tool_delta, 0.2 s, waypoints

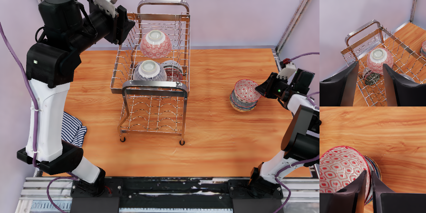R 410 844 587, -30 51 81, 92 36 12, 6. L -102 407 515, 58 12 80, 78 21 -60, 42. Camera 962, -2 86 51, 100 3 0

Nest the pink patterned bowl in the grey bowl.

R490498502501499500494 L500500500500500500499
